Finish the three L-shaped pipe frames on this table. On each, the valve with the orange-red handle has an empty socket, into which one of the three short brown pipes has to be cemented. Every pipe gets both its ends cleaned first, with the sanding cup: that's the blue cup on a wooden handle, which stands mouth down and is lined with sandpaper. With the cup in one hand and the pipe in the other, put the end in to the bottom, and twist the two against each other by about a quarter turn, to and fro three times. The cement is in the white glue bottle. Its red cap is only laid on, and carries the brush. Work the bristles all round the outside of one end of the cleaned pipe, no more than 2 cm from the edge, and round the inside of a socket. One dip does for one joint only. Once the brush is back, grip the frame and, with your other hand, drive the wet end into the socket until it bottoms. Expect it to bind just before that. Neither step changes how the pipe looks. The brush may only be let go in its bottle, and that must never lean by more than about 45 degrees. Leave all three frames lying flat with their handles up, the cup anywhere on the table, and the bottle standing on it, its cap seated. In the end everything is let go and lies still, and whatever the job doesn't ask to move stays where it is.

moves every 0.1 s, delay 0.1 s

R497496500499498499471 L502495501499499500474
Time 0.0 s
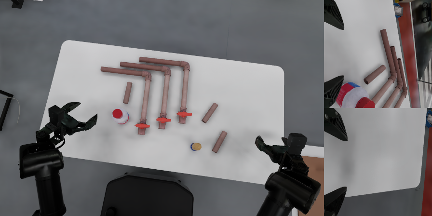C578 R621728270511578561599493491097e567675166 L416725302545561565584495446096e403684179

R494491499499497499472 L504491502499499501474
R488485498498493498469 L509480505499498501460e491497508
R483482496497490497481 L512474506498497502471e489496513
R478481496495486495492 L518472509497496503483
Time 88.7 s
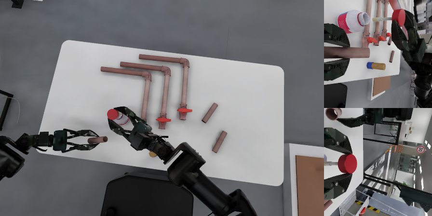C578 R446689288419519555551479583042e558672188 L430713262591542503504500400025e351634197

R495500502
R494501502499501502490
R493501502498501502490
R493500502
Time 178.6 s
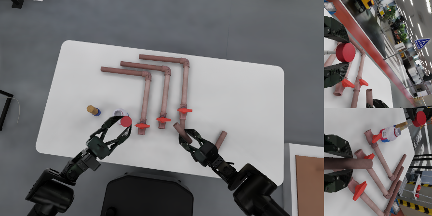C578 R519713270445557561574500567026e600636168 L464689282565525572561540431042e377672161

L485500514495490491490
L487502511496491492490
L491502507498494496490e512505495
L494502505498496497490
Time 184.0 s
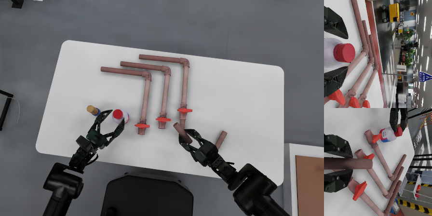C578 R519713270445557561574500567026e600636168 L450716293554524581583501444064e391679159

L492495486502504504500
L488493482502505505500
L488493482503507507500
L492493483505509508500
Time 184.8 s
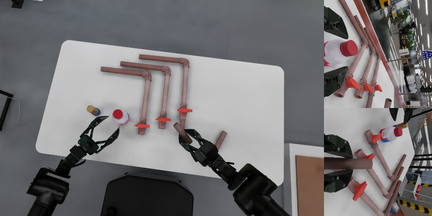C578 R519713270445557561574500567026e600636168 L447712284566527570566523429064e379673158

L513498505508514513496
L514499505507514512500
L514498506507514512495
L514499505508514513500
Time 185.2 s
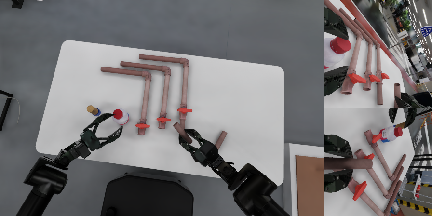C578 R519713270445557561574500567026e600636168 L453712285574533559545541421061e374671168

L514498505508514513500
L513499505507514512500
L513498506508514512500
L513498506508514512500
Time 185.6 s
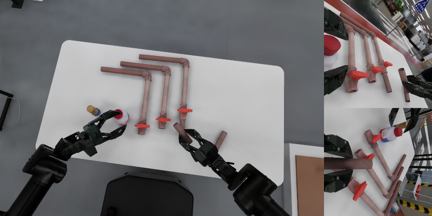C578 R519713270445557561574500567026e600636168 L458712286578541548520556419059e372669178

L514498505508514512500
L513498506508514513500
L513498506508514513495
L513497506508514512495
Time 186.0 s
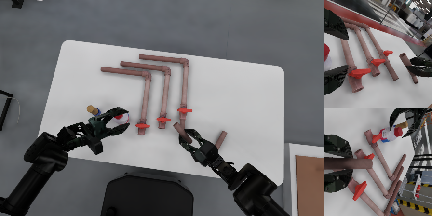C578 R519713270445557561574500567026e600637168 L464712287578551537493566425059e372667189

R498501499499502501490 L513498506508514512495
R496501497498504502490 L513498506508514513500
R490503493495507503490 L513497506508514512500
R486504491493509504490 L514496506508514512500
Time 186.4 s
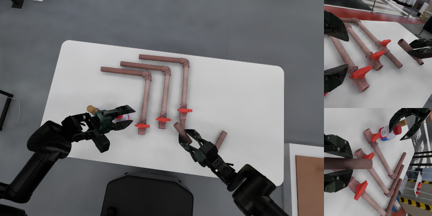C578 R519714270447558562578502563026e599637168 L469712289574561527466569436054e375665200

R481504490492511506490 L514498507507514512500
R479505489491513507490 L515497506507514512500
R478506487490514507490 L514498506508514512500
R479507487489513506490 L514497506508514512500
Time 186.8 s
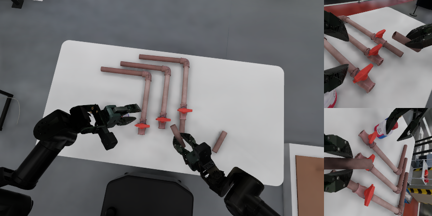C578 R513716267455562564587515547026e598641169 L474712290567572519442567453054e380663211

R480508488488512504490 L516500507508514512495
R480508489487511504490 L518502508508514512495
R479508489486511503490 L520507507508514512495
R481510490486511502490 L522509508508514512500
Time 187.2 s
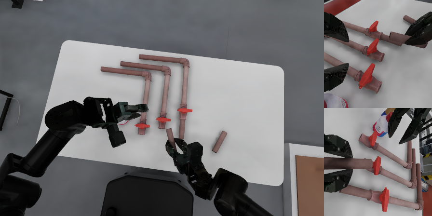C578 R507720262463571560593526526026e594647172 L480714293557581515423559474050e389659221

R480509492486511503490 L523512508507514513500
R483509493486511502490 L524513509507514513500
R483507493487510502490 L523514509507512511500
R485506494489509502490e483519506 L519513507505509508500
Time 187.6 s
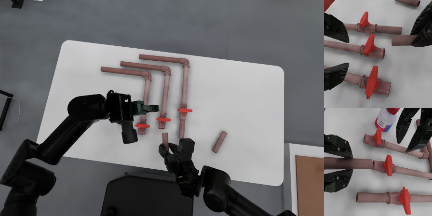C578 R500724258471582549595531504025e588654178 L489719296544589514411545496049e401655231

R488505496492507502490e485516504 L514511505504507506500
R490506495493506502490 L510509505503505504500
R493505496494505501490 L508508503502504503500
R493504497495504501490 L506507503501503503500
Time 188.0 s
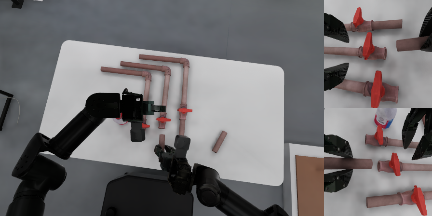C578 R496727256474587542594533491025e583659180 L494724297538591515408538506049e410652235

R494503498496503501490 L506506502501502502500
R496503498497502501490 L505504502501502501500
R496502498497502501490 L503505501
R497503497496503500490 L503505502501501501500
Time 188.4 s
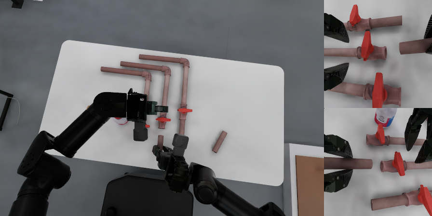C578 R495728255475589538593533485025e580661181 L496727298536592515407535510049e415651237

R496502498497503500490 L503506502
R497501499 L503503501
R498501499
hold
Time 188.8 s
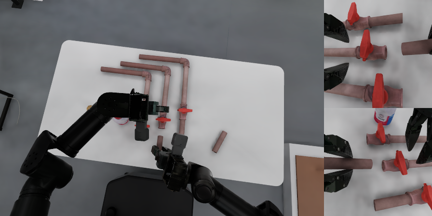C578 R494728255476590537593533482025e579662182 L497729298536592515407534511049e416650237

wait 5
R501502503499500500490 L502505501
R501505507 L504510501
R502505511499500500490 L505513500500500500494
R501505510498500501490 L505511501500500500494
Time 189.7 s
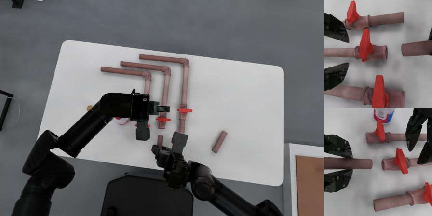C578 R494730256476590535593532481026e578662183 L498731299536592515407535511048e418650237

R501504509 L504509501500500501495
R501503508 L503507501
R500502506499499500490 L503506500
R500502506 L502506500
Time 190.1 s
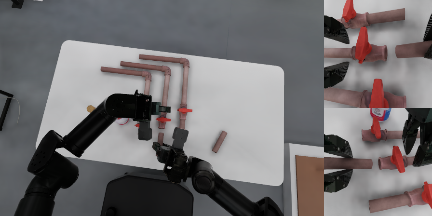C578 R495732259475591533592533480026e577662185 L500735299535592515407534511043e421650237

R501502508 L502505500e503494503
R501503507499500500490 L502504501e503494504
R500502503 L498503501500501501460
L499501500500500500460
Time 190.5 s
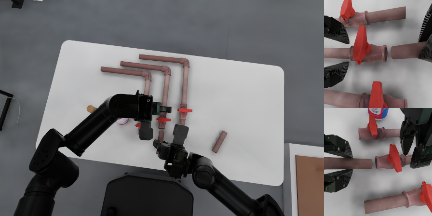C578 R495733261475591532592532479026e576662187 L500736300536592515407534511038e422649238

L501500499500500500467
L500500499500500500476
L500501499499500500476
L500501499499500500476
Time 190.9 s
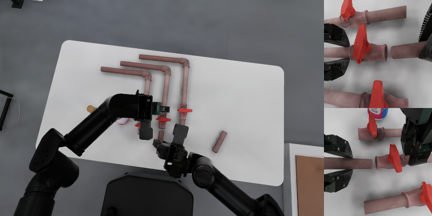C578 R495733261475592532592532479026e576662187 L500736300535592515407534511026e422648238

hold
hold
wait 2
R500501503
R500502506
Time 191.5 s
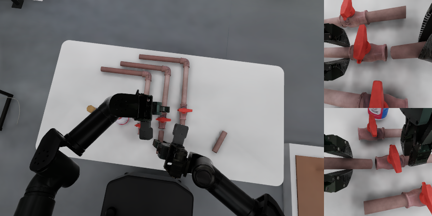C578 R495733261475592532592532480026e576662187 L500737300535592515407534511026e423648238

R501502507
R501501506
R500500506
R500499505502500500490
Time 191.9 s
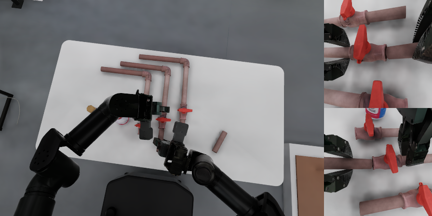C578 R495734263475592532593532480026e575662188 L500737300535592515407534511026e423648238

R500499504
R501500502504500500490
R501501501506500499490
R500502500507500499490
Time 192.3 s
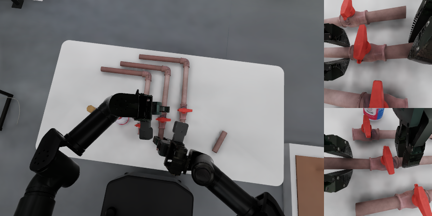C578 R495734265476590536593532482026e575662188 L500736300536592515407534511026e423648238

R500502501508500499490
R500503501510500500490
R500504502511500500490
R500505502511500499490
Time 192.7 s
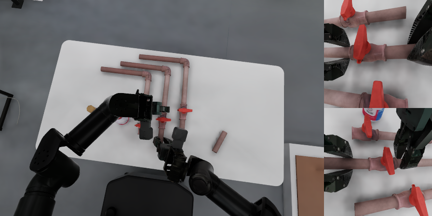C578 R495735266477585547593533486025e576663183 L500736300536592515407534511026e423648238

R500506502512501499490
R500504501507501500490
R500503500503500500490
R501501503
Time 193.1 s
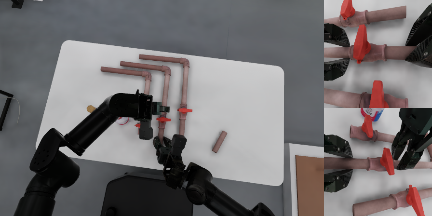C578 R495737267478579558594534490025e576665179 L500737300535592515407534511026e423648238

R501501502
hold
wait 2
R502499506501501500490 L501500498
R503497511 L501501496499501500490
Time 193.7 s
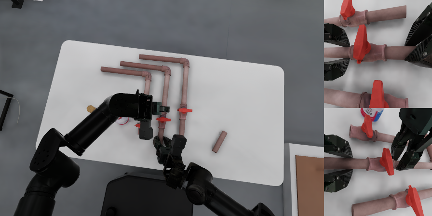C578 R495737267478578558594534490025e576665179 L500737300535592515407534511026e423648238

R504496512502501500490 L502502492
R506494513503502500490 L504503489498503500490
R508493514503503499490 L505504486497504499490
R509492515503503499490 L505505484497504500490
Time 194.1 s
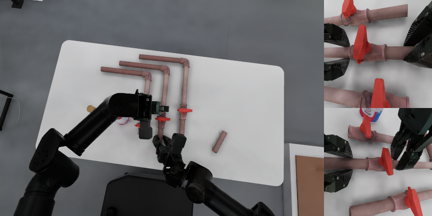C578 R495737268477578558594534491026e576665179 L500737300535592515406534510026e423648238

R509492514503503500490 L505505485497503500490
R509492514503503500490 L504505486498503500490
R507493512503502500490 L504504489498503500490
R506495509502502499490 L503503491499502500490e500497502
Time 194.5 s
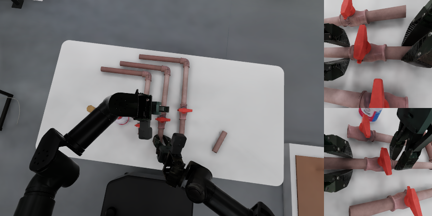C578 R495737269478578558594534490025e576665179 L500737300536592514407534511026e423648238

R506495508 L503502492
R504496506501501500490 L502502494
R503498504 L502501497499501500490
R502498503501500500490 L501501498
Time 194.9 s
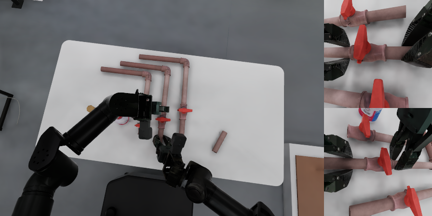C578 R495737269478578558594534490025e576665180 L500737300536592514407534511026e422647239

R503498503 L501501497
R502498503 L501501497
R502498503 L501501497
R502498503 L501501497
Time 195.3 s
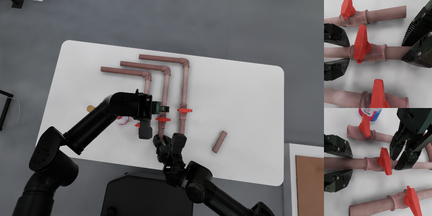C578 R495737269478578558594534490025e576665179 L500737300536592514407534511026e423647239

R502498503 L501501497
R502498503 L501501497
R502498503 L501501497
R502498503 L501501497
R501498501 L500499499
R500499500 L500498500
R500499500500500500514 L500499500500500500515
R501499500500500500514 L500499500500500500515
R501499500500500500513 L500499500500500500513
